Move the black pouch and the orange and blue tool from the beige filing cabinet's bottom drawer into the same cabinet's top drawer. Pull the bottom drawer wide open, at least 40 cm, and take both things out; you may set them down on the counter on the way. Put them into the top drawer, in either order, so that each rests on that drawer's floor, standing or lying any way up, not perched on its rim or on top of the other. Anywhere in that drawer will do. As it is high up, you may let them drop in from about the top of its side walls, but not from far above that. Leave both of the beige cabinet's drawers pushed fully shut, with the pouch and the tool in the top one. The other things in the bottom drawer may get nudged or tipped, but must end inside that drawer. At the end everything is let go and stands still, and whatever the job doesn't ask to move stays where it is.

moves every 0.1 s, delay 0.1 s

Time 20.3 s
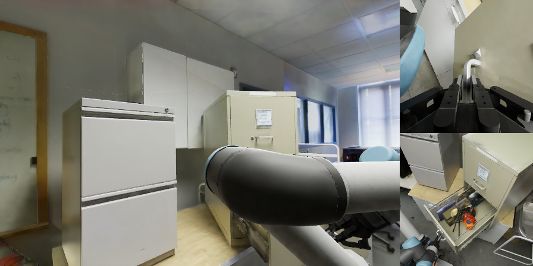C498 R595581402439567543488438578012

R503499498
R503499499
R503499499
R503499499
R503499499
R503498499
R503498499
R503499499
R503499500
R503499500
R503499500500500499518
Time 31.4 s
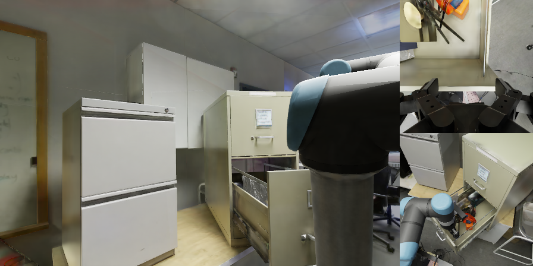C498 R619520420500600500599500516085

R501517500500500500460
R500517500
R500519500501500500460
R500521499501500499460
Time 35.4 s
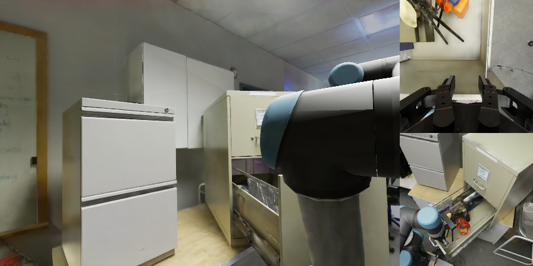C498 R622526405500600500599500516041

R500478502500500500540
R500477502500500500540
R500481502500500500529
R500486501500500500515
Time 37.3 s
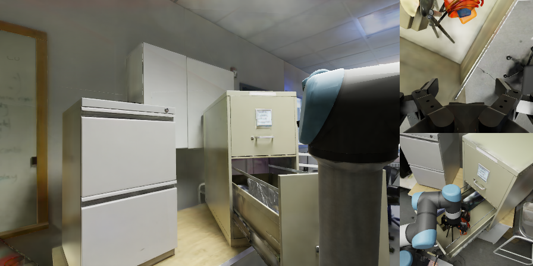C498 R620525433523596487569494572085

R455526580487456485500
R466518553491471490500
R479511532495483494500
R489506517498491497500
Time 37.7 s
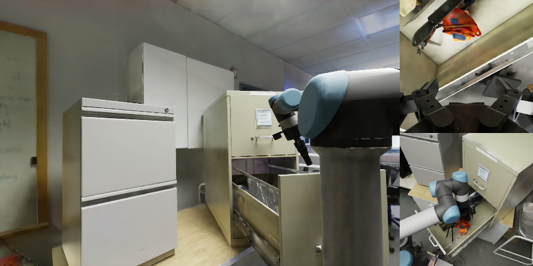C498 R610531450538592487540496592085

R495503508499496498500
R498501504
R499500502
hold
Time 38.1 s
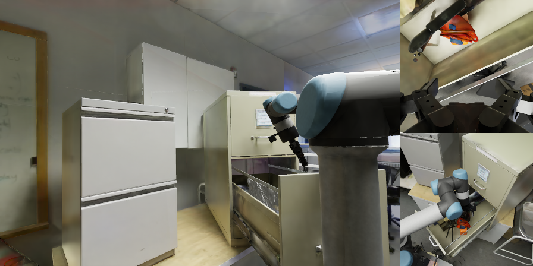C498 R609532452540591488537496593085

hold
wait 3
R503518502500500503500
R508558506500501508500
R512596506501501513500
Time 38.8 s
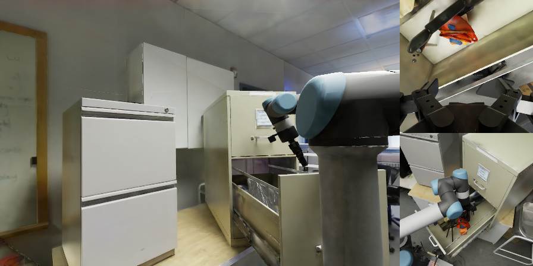C498 R609534453539591488537496593085

R512606504501501514500
R510585501501501511500
R506557498501500507500
R503531497500500504500
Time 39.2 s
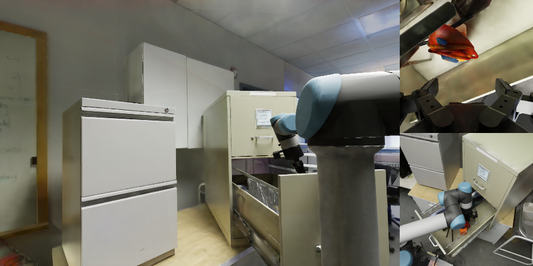C498 R612556455530595488538500593085

R502515497
R501507497
R501503498
R501501498
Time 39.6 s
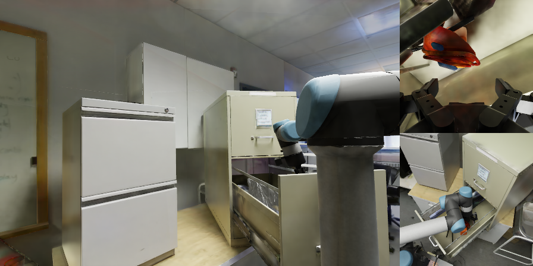C498 R612560454528595488537500593085

hold
hold
hold
hold
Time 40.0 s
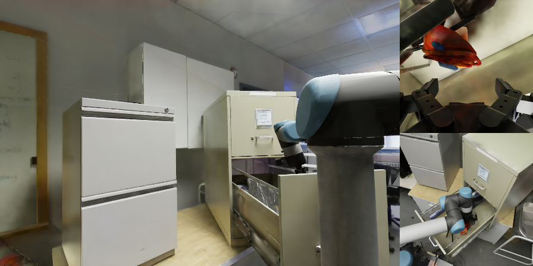C498 R612561454528595488538501593085

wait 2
R501514496501504504500
R504545486504511513500
R505574475507519522500
R504580472508521524500
R502564477506517519500
R500542485504511512500
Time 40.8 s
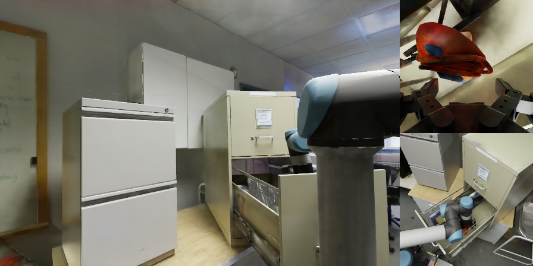C498 R613576448510599490550504587085

R500523492502506507500
R500512496501503503500
R500506498
R500503499
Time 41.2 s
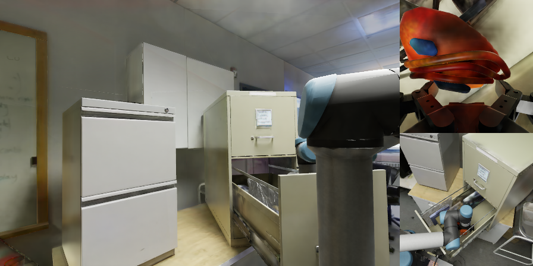C498 R613582446504600491554505584085

hold
hold
hold
hold
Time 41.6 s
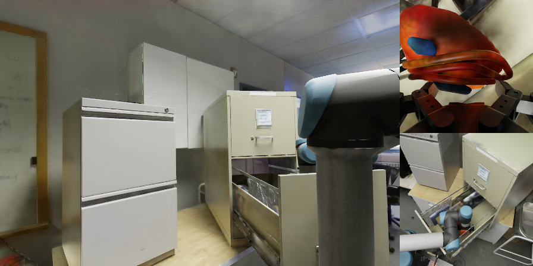C498 R613582446504600492554505584085

hold
R500499500500500500460
R500499500500500500460
R500499500500500500460
hold
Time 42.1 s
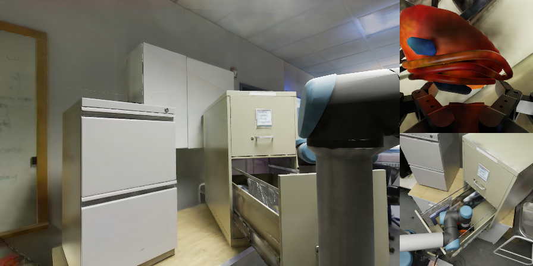C498 R613582446504600492554505584077

R500500500500500500460
R500500501500500500460
R500500501500500500460
R500500501500500500460
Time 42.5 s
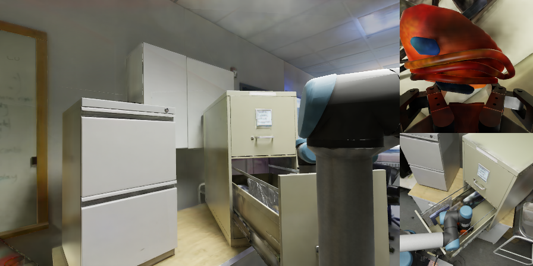C498 R613582446504600492554505584056

R500500501500500500460
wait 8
R500487502501495498490
R500452506504485493490
R498403507507470486490
R495353503509457478490
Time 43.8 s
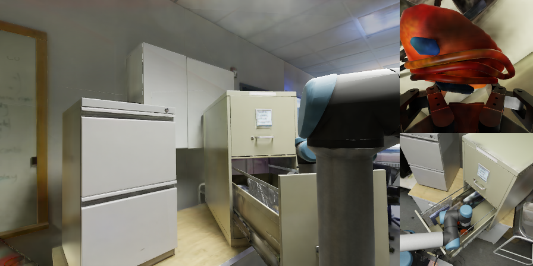C498 R613577447507600493549502587056

R494370500508463481490
R490350488507459477490
R491389487505471483490
R490383478505470482490
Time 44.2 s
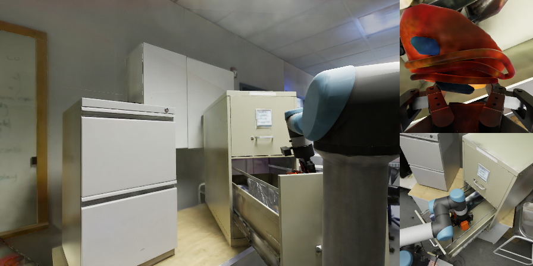C498 R612543448525597505516490598056

R491400477504475484490
R493425481503482488490
R495450486502488492490
R497472491501493496490
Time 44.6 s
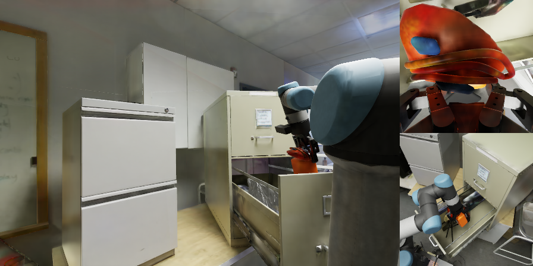C498 R610522443534593514496487599056

R499485494501497498490
R499492496
R500495497
R500497498
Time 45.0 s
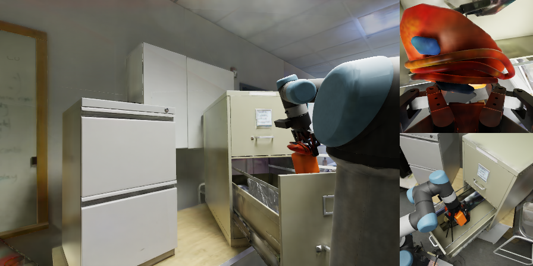C498 R609519442535592515493486599056

R500498499
hold
hold
hold
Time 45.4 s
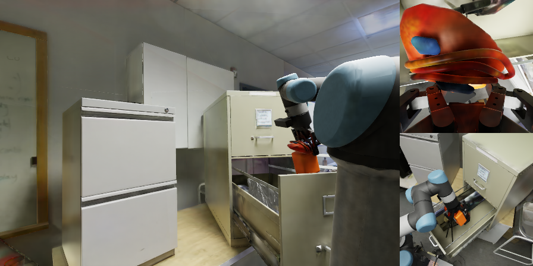C498 R609518442535592516493486599056

hold
R496501502499498500490
R485499505498493499490
R467496511495485498490
R444493516493475496490
R420490520490465494490
R396488520488456492490
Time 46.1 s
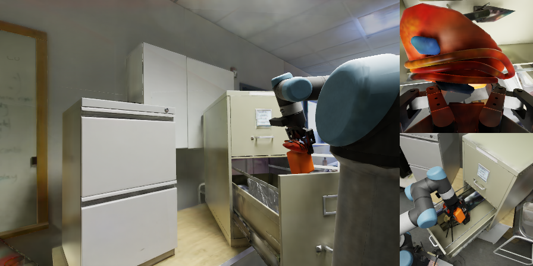C498 R600516444535592517479490597056

R373486516486447490490
R396490510489457491490
R382490502488453490490
R368490492488449488490
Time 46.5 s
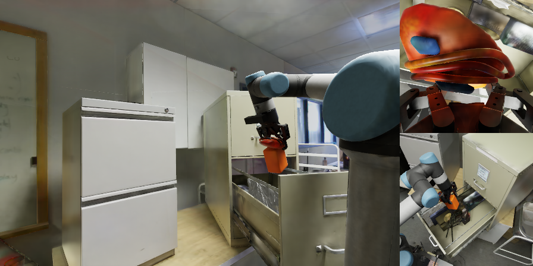C498 R573513448534591522443502582056

R393493491490459490490
R376493480490453488490
R365493466490449486490
R391495470492458489490
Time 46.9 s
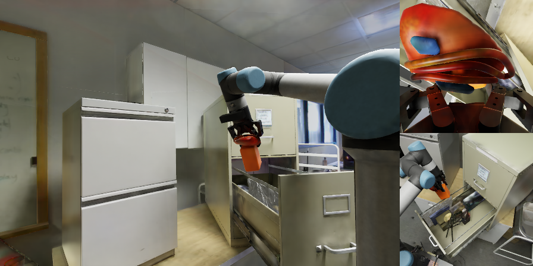C498 R545510445533590527417514554056

R380496457492454487490
R377497444492452486490
R403498453494462488490
R399499443494460487490
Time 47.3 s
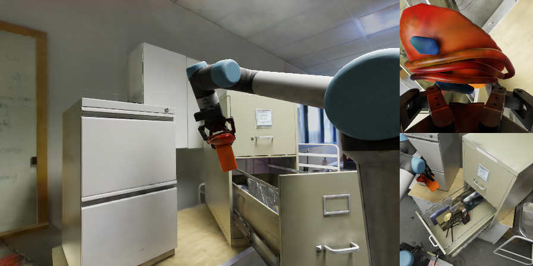C498 R516509434531589534405526518056

R403500437494460487490
R407500433495461487490
R418501435496465488490
R437502448497473491490
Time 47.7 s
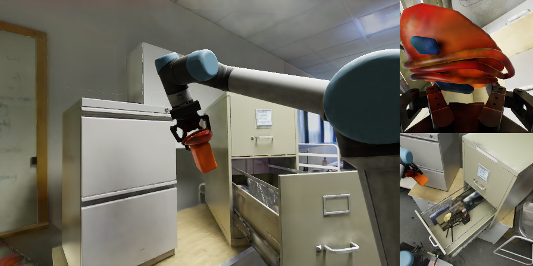C498 R493508419528587540408536486056

R459502464498482494490
R476503479499490496490
R487503490499495498490
R493503496499497498490
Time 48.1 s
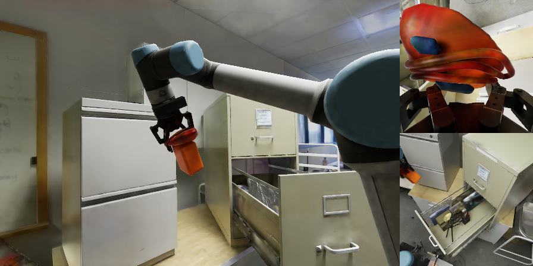C498 R484508411526587543412539473056

R496503499
R498503500
R499503501
R500502501
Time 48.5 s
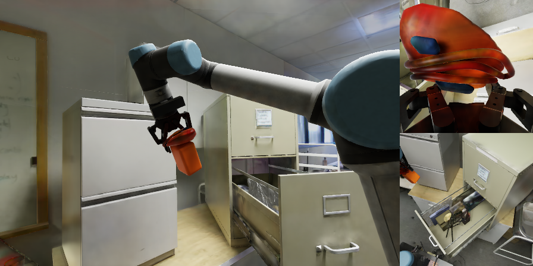C498 R483508410526587542413540471056

hold
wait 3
R490509502500502502490
R463536506498504505490
R425577510496507510490
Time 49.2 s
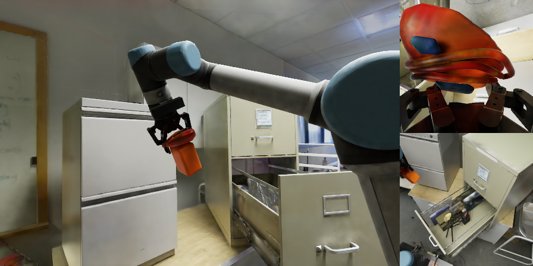C498 R482510411526587542413540472056

R429573509496506509490
R399612507494509513490
R421590504495507510490
R397628499492510514490
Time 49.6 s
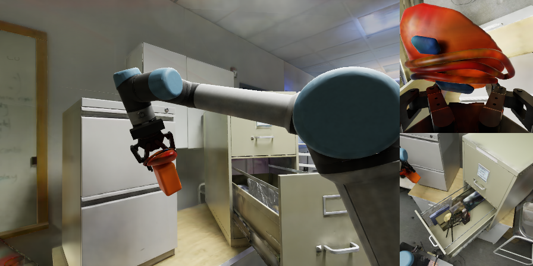C498 R462530413521590537408531476056

R420602497494508511490
R401640489491511514490
R424610489493509510490
R445584490494507508490
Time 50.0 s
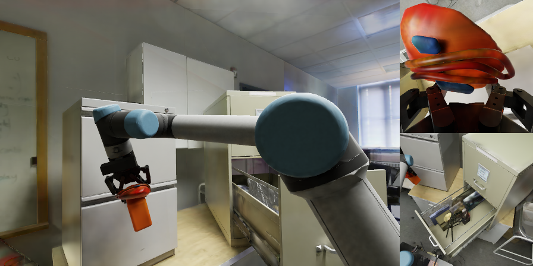C498 R440558413514594531404520482056

R435610482493509509490
R428634473491510511490
R439617476492509509490
R455589480494507507490
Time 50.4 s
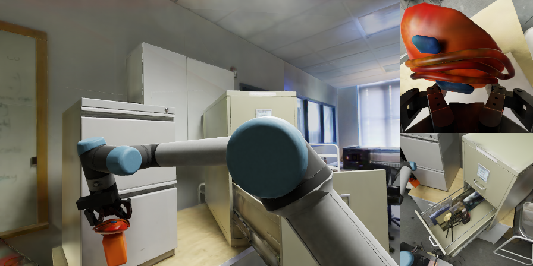C498 R425584409509597524401512488056

R460587477494507506490
R468573479494506505490
R476557483495504504490
R484539487497503503490
